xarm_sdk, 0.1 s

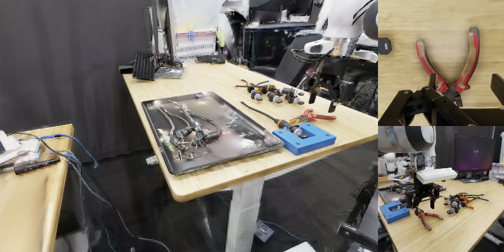R 401 -223 52, 1 -1 -100, -93 36 -1, 74. Camera 206 534 346, 66 -58 -48, -67 -74 -3
arm.set_servo_cartesian([400.7, -222.9, 52.4, -179.5, -0.4, -111.1])
arm.set_gripper_position(705)

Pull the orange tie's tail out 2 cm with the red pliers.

arm.set_servo_cartesian([416.8, -218.4, 49.1, -180.1, 0.2, -104.6])
arm.set_gripper_position(850)
